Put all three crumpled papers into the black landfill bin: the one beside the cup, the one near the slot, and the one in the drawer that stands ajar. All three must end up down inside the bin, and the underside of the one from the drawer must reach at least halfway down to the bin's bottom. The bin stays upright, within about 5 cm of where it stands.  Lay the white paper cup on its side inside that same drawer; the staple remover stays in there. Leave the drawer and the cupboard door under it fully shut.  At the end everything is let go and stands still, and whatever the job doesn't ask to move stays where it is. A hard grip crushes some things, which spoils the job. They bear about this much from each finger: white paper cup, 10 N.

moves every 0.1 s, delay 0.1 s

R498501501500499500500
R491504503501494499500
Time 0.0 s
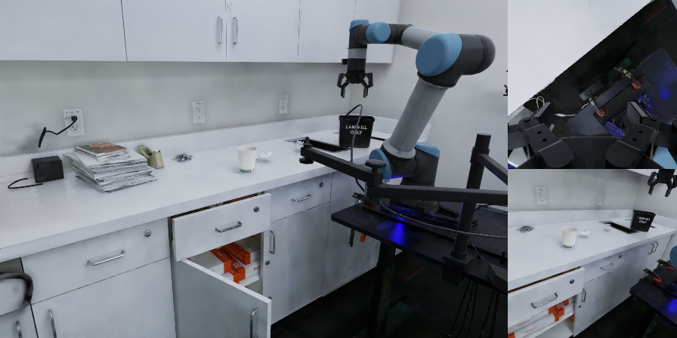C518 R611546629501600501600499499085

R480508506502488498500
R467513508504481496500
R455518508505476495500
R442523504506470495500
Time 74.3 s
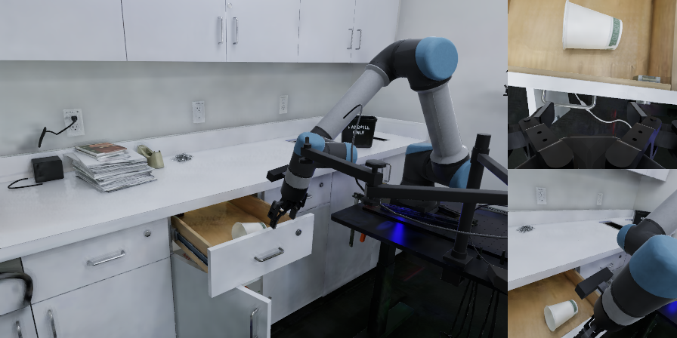C518 R525632497477593528575498566085

R503516498506506507500
R501517500505504506500
R499520501506503506500
R499519501506503505500
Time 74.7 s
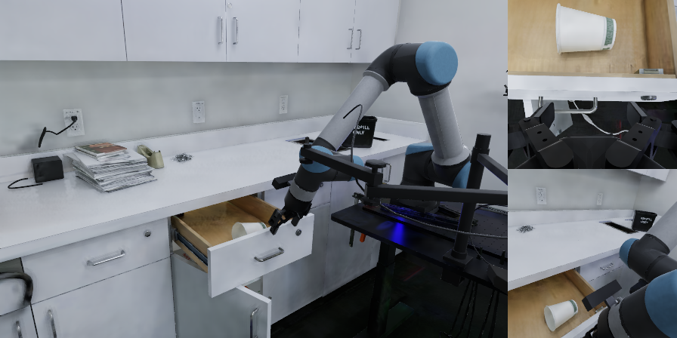C518 R525637497471589536579501561085

R497514505506501504500
R494508510505501503500
R491504513504500503500
R490504513504500503500
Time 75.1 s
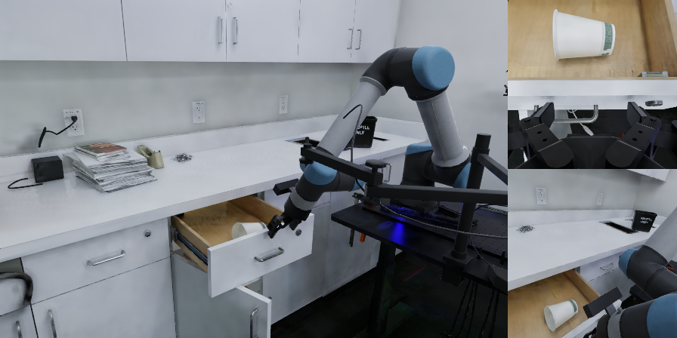C518 R524640499468585542580501560085

R489504513505500503500
R489505514505500503500
R489505514505500503500
R490505515504500503500
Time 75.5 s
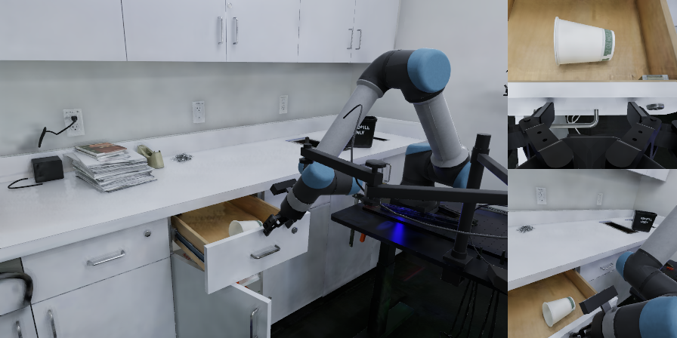C518 R520640504464581546580501560085

R493504510503500502500
R493504511503500502500
R492505511504500502500
R490505515505500503500
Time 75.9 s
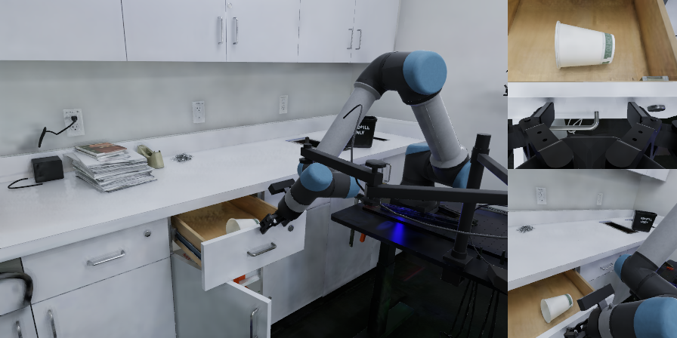C518 R517640508461578549580501560085

R490505514505501503500
R489504514505500503500
R489505514505500503500
R489505515505500503500
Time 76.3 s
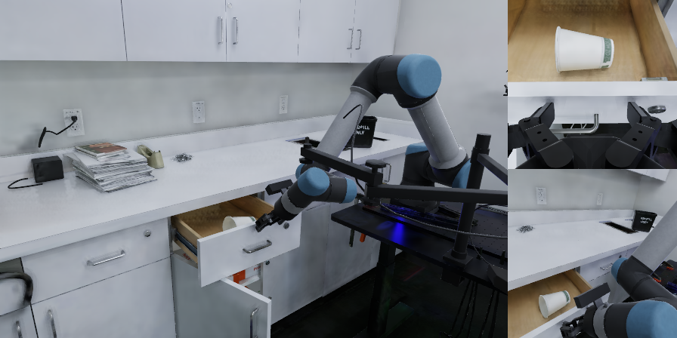C518 R514641513458573554580501560085

R490505515505501503500
R493504510503501501500
R492504510503500502500
R491504511504500502500
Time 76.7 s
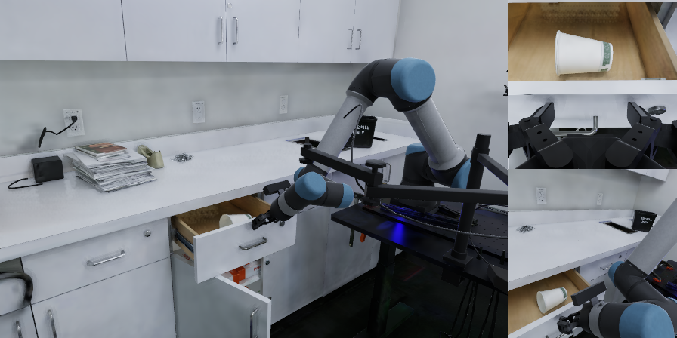C518 R511641517456569557580501560085

R489503514505500503500
R489503514505500503500
R489504514504500503500
R489504514505500503500
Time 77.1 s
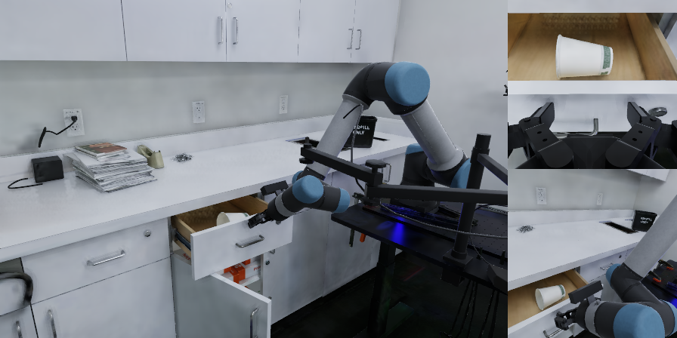C518 R507641521454565561580501560085

R489504514504500503500
R489504514505500503500
R492504510503500502500
R493504510
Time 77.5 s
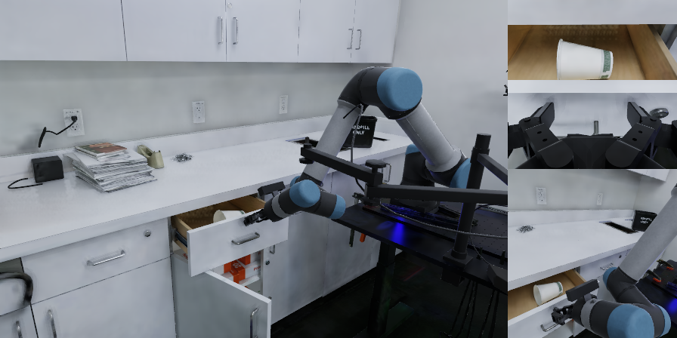C518 R504642526451559564580501560085

R492504511
R489505514
R489505514
R489505514
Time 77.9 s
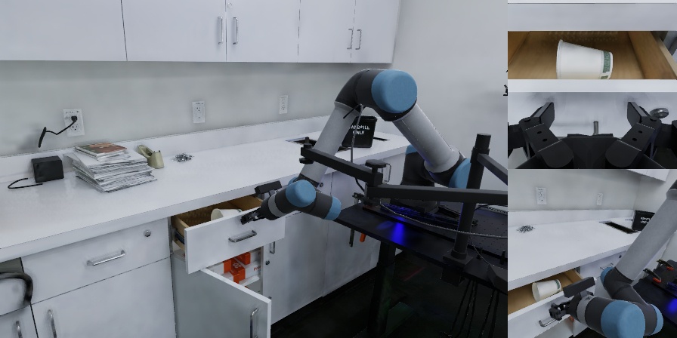C518 R500642531451559564580501560085

R490505513
R489505513
R490506513
R492505510
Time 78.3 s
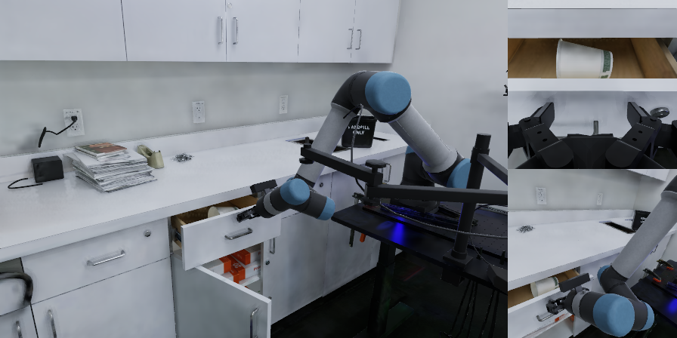C518 R497642535451559564580501560085

R493505510
R492505510
R489505513
R489505513
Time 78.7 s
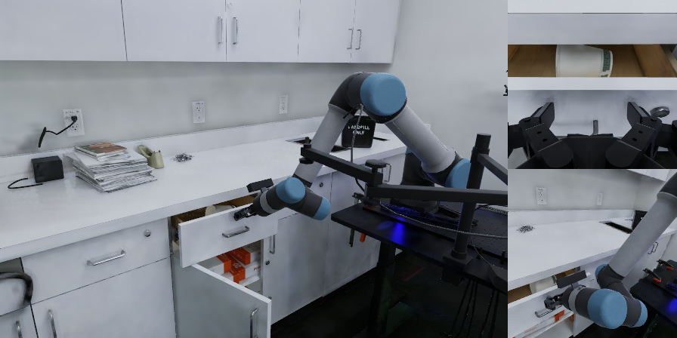C518 R494643539451559564580501560085

R489505514
R490505514
R489505514
R489505513
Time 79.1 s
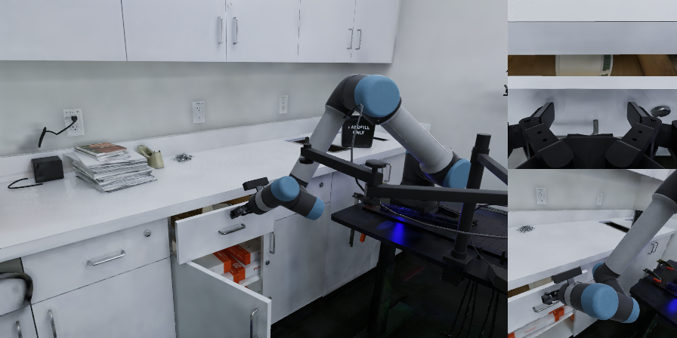C518 R491643544451559564580501560085

R493505509
R493505509
R492505511
R489506514
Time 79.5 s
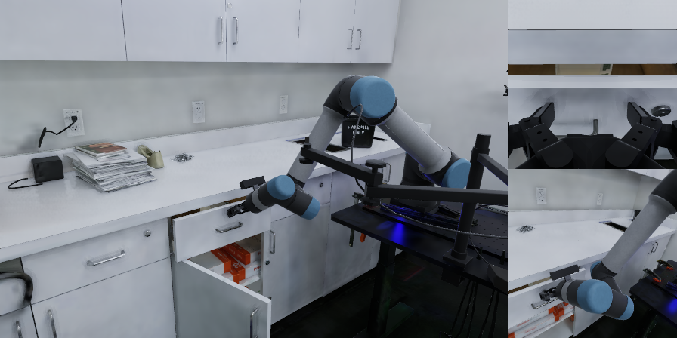C518 R488644548451559564580501560085

R490506514
R490506513
R490505513
R490505512
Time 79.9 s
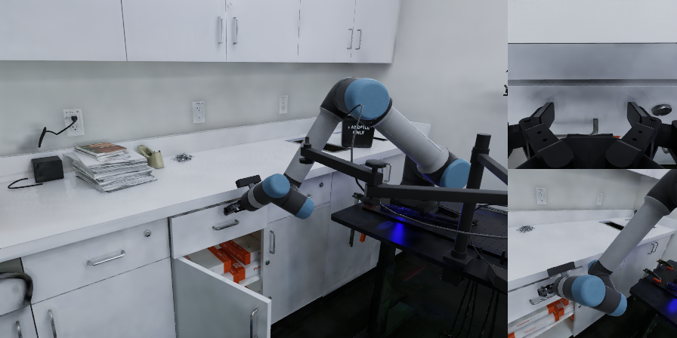C518 R485644552451559564580501560085

R491505512
R492505510
R493505509
R494505508
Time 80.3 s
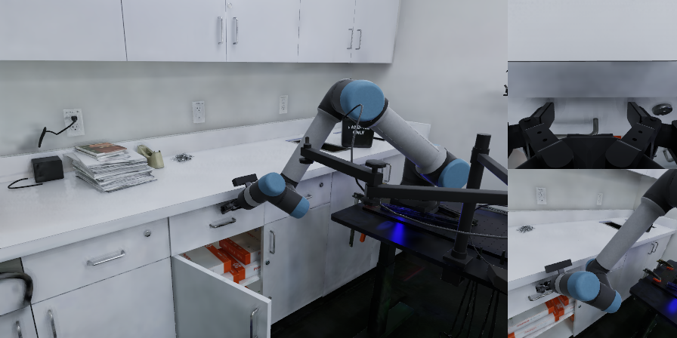C518 R481644556451559564580501560085

R496505506
R497504504
R498503503
R498503503
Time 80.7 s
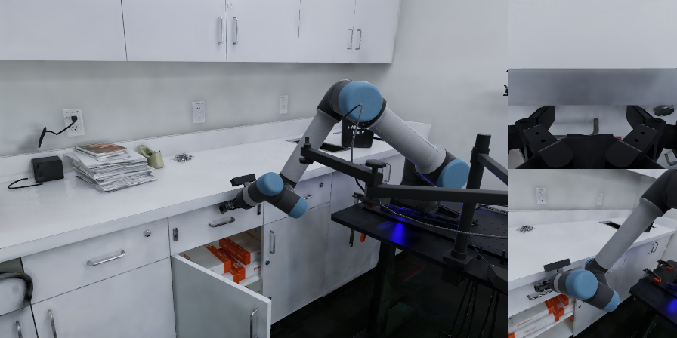C518 R480645557451559564579501561085

R502499499
R505496495
R507492492
R507492491
R508491490
R506494493
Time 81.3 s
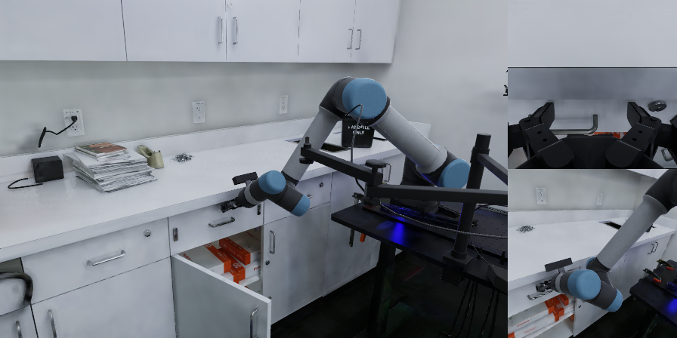C518 R483642554451559564580500560085

R503497496
hold
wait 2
R497502496
R488507486497501501500
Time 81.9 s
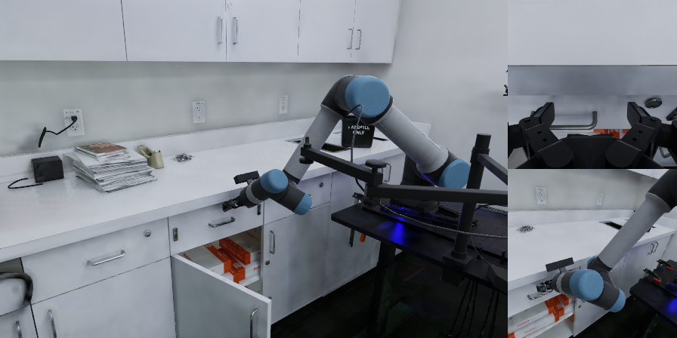C518 R484641553451559564580500560085

R476514471494501502500
R465522455490502502500
R458528442488502502500
R456533431486504502500
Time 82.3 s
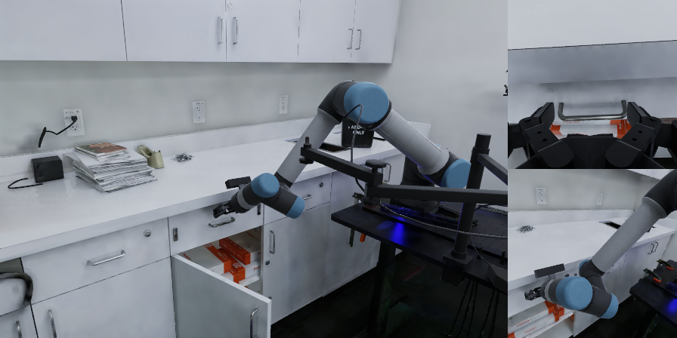C518 R474645542450563560581508559085

R459535422485504502500
R464535417484505501500
R471534415485506500500
R479533417485507500500
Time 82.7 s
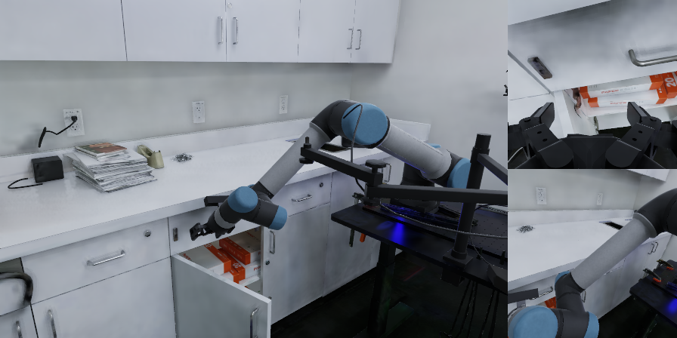C518 R457657511452573549584522550085

R487530422487507499500
R495527431488507499500
R500522442491506498500
R503518456493505499500
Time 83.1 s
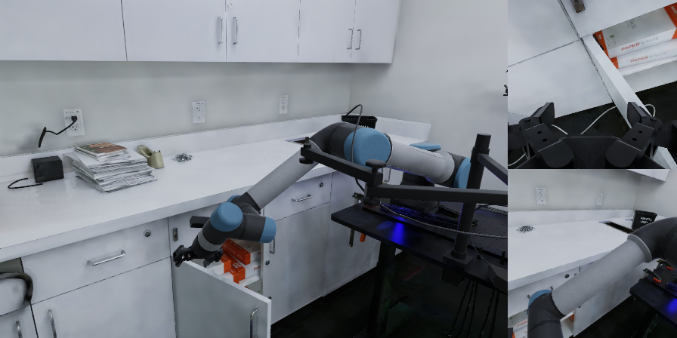C518 R452666485456580541588529538085

R503513473496503499500
R502509488
R502506497
R501505499
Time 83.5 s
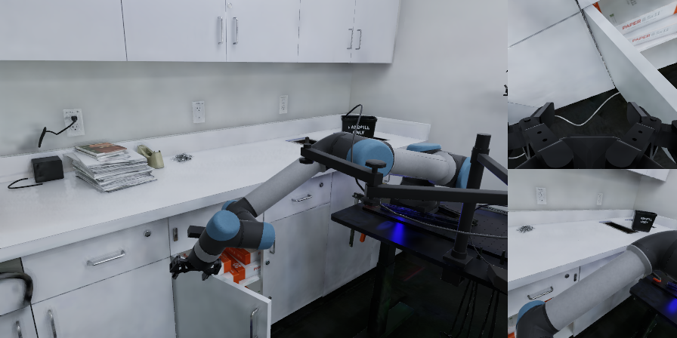C518 R452668479457581540589530535085

R501505500
R501504499
R501505500
R501503500
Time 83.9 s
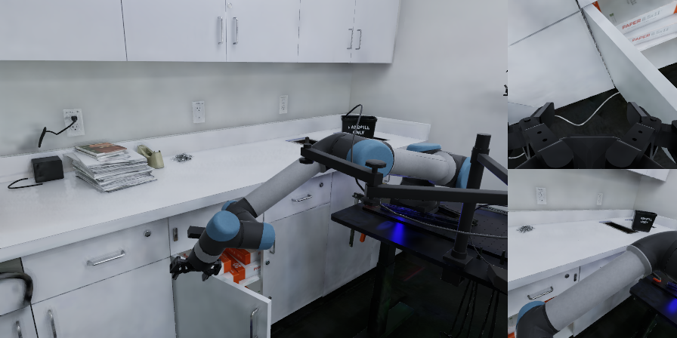C518 R453668479458581540589529535085

R500502500
hold
hold
hold
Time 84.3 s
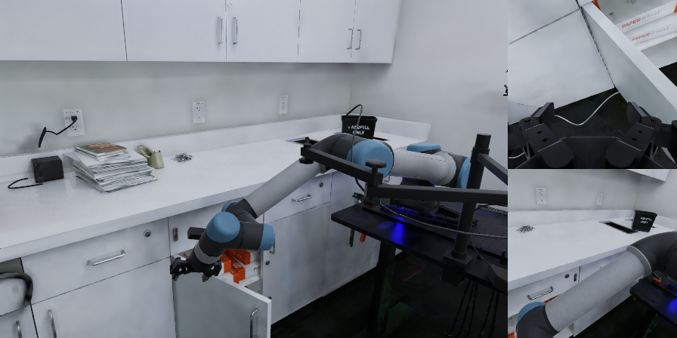C518 R453669479458582540589529535085

hold
R501506501
R501512501
R501517502
R501518502
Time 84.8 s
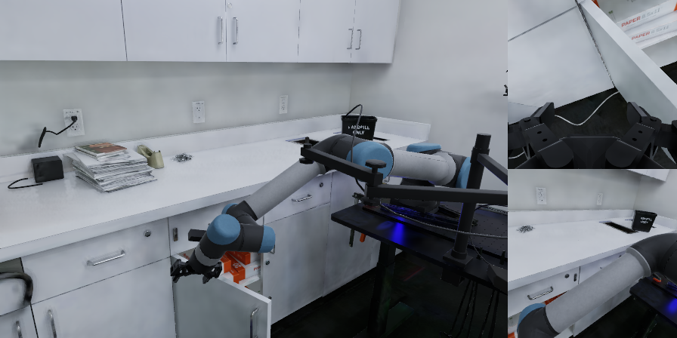C518 R453672479458582540589529535085

R501517502
R500514506501499500500
R499511511503498500500
R499509515504498499500
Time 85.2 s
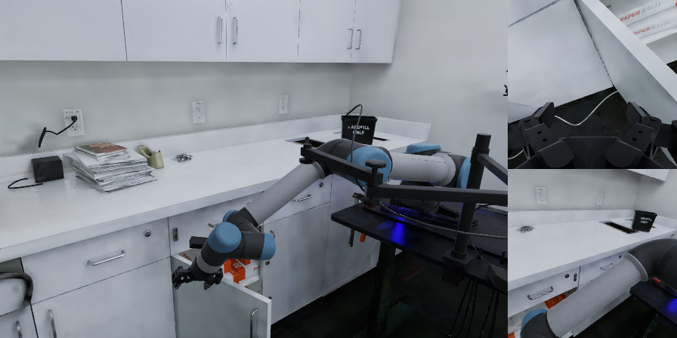C518 R453677480458581540589529536085

R500510516505498499500
R500510516505499499500
R500509514505499500500
R500506515505498500500
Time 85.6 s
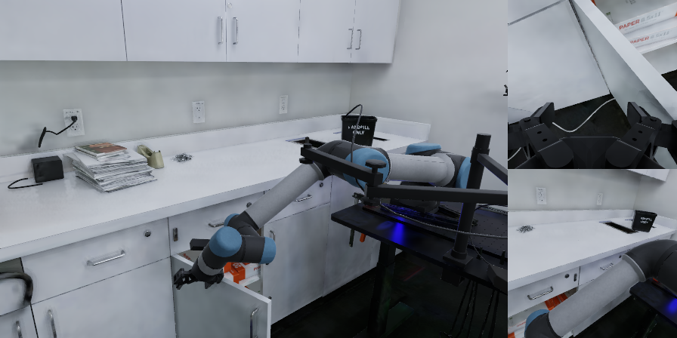C518 R454681485457579544588526540085

R500503517505498500500
R499502519506498499500
R498499519506498499500
R498498519506497500500
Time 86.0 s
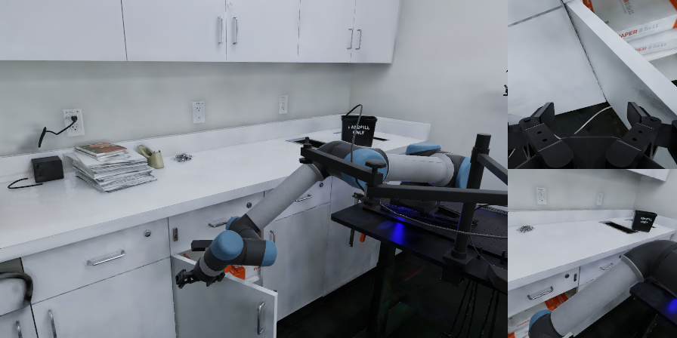C518 R454682491457576548587522544085

R499499519506497500500
R498498516505498500500
R497497516505499500500
R498497517505498500500
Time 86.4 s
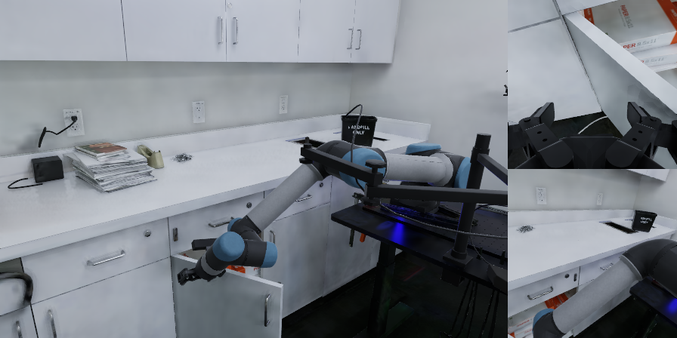C518 R454682496456573551586518548085

R499498519506498500500
R499499519506498499500
R498498519506498500500
R498499519507498499500
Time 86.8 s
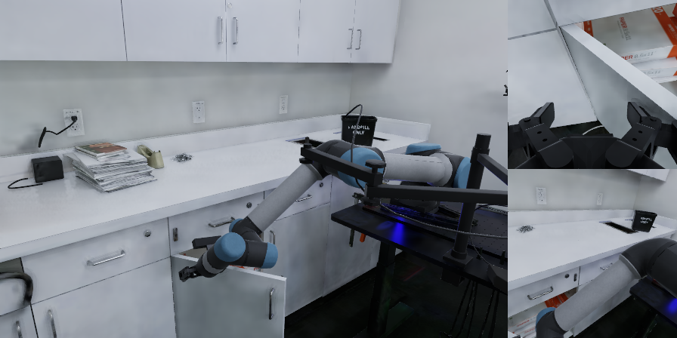C518 R454682501455570555585515551085

R499500516506498500500
R499500517505498499500
R499501518505498500500
R499500520506498499500
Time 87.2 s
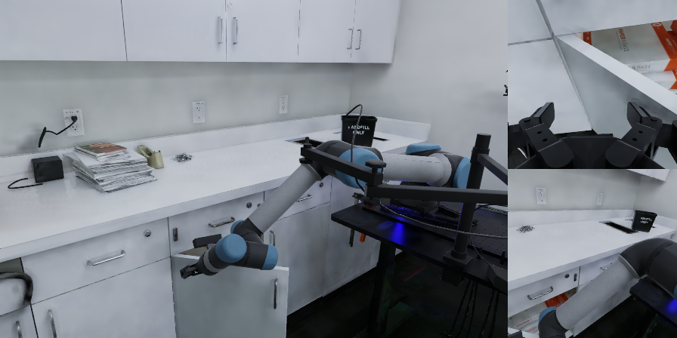C518 R454682506454567558583510555085

R498499519507498500500
R499499520506498499500
R499500520506498500500
R500500517505498499500
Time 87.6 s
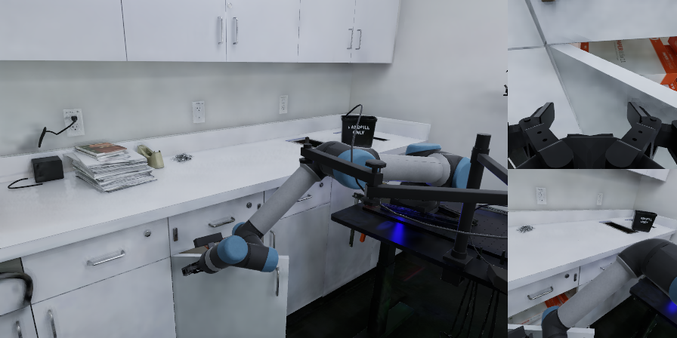C518 R454682513452563562581505558085

R499499516504499500500
R499500517
R499500519502500500500
R499500519
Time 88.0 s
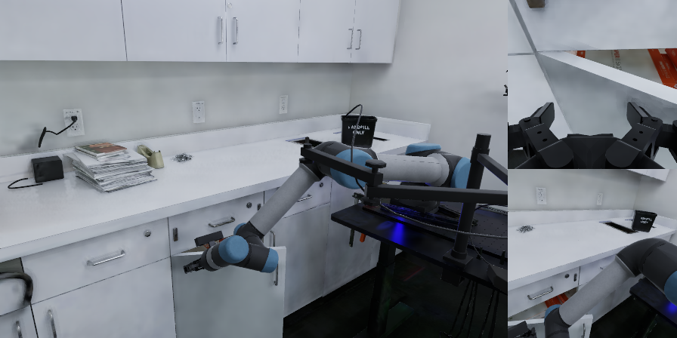C518 R454682518452561563581503559085

R499498519502499500500
R499498519
R498497519502499500500
R498496514
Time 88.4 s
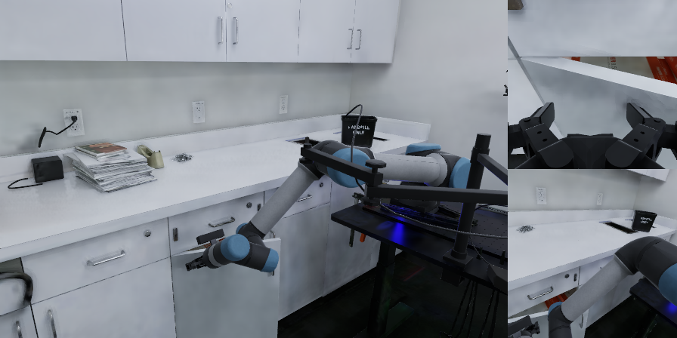C518 R454683524451560564580501560085

R498496514
R498497515
R497496518
R497495518
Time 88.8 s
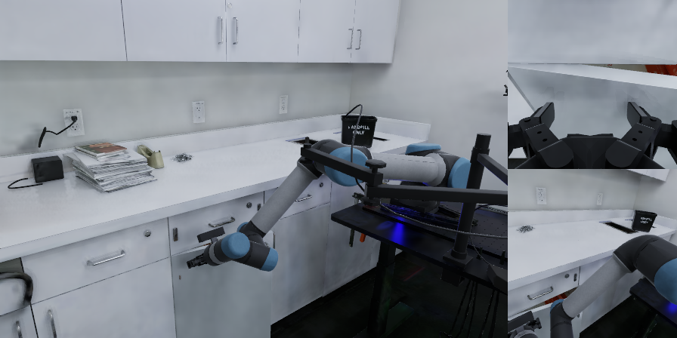C518 R454684529451559564580500560085

R498495518
R498495518
R496495514
R493495511
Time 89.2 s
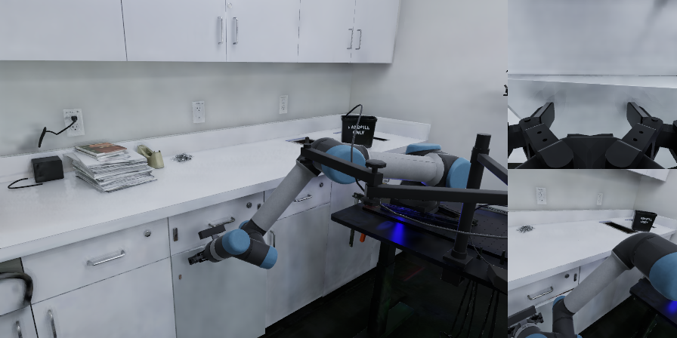C518 R454684535451559564580500560085

R493494507
R495496506
R497497504
R497497504
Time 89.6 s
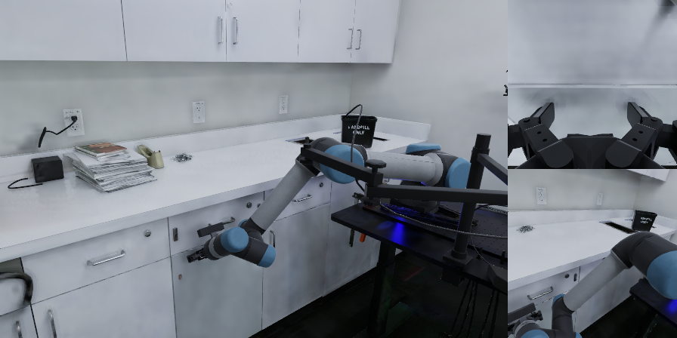C518 R453683536451559564579500561085

R501493500
R504490496
R506487493
R506486491
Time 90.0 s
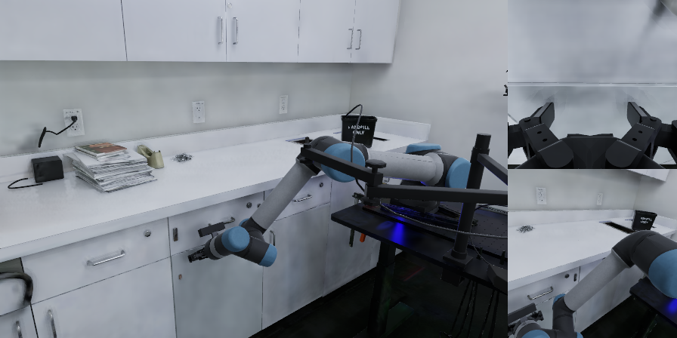C518 R454682535451559564580500560085

R506485490
R507484489
R504488493
R504488492
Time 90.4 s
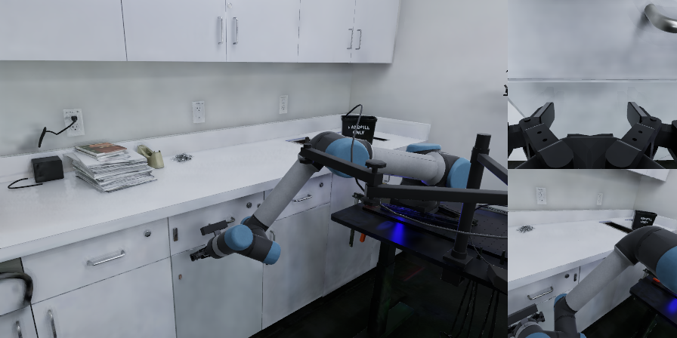C518 R457679532451559564580500560085

R505487491
R507485489
R507485489
R507485489
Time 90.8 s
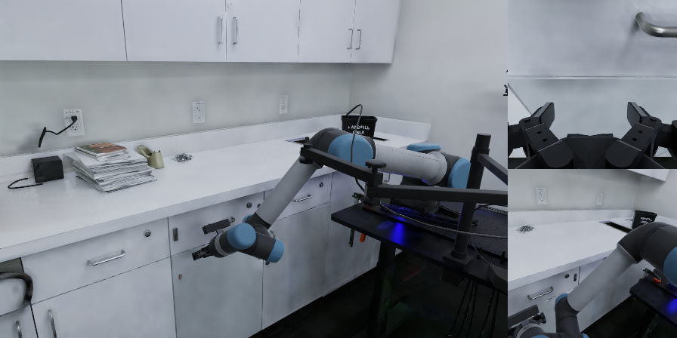C518 R459676528451559564580500560085

R507484489
R505488492
R505488492
R506487491
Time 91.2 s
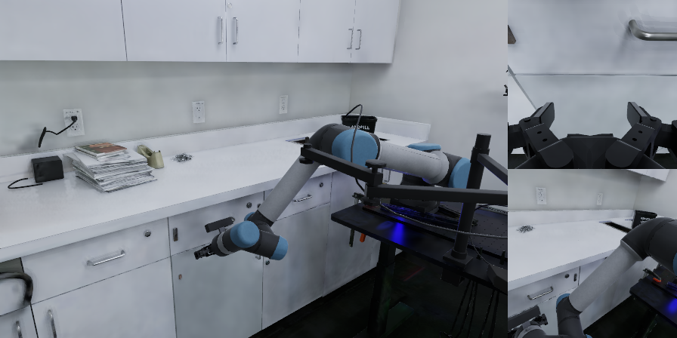C518 R462673525451559564580500560085

R507484489
R507485489
R507485489
R508485489
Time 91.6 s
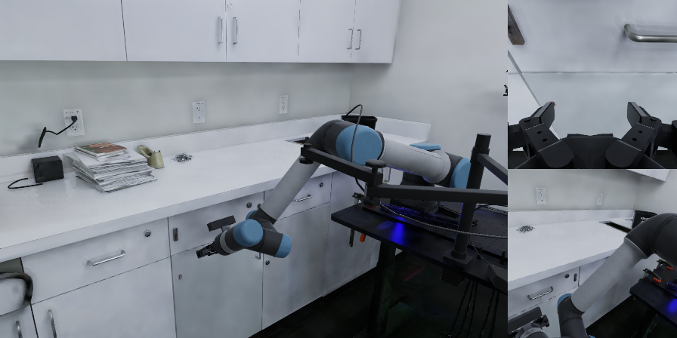C518 R465670521451559564580500560085

R505488492
R502491496
R499494498
R499494499
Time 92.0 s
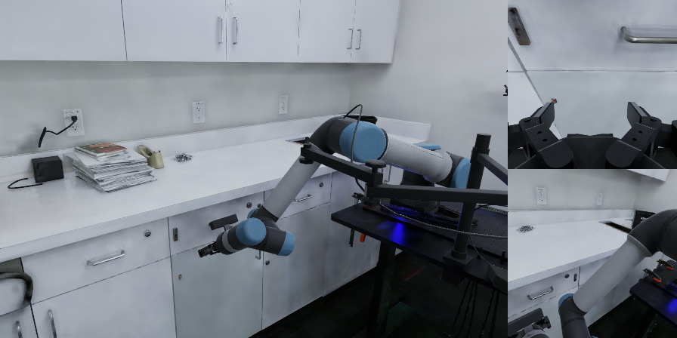C518 R466668519451559564580500560085

R499495499
R499495499
R499496499
R499497500
hold
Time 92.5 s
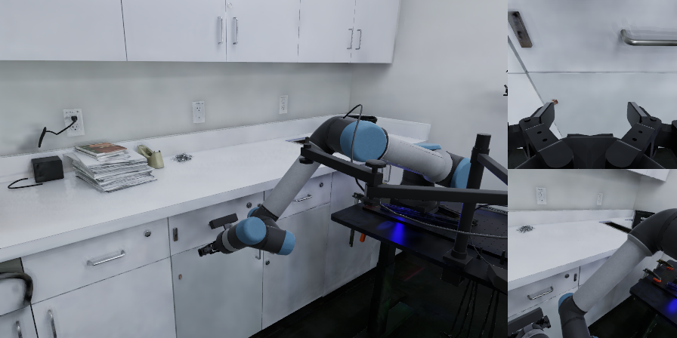C518 R466667519451559564580500560085

hold
hold
hold
hold
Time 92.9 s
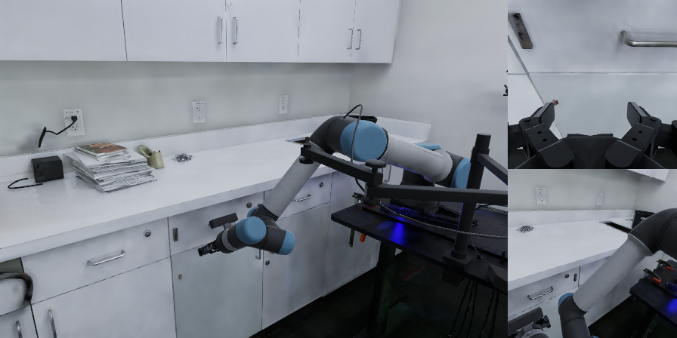C518 R466666519451559564580500560085

hold
hold
hold
hold
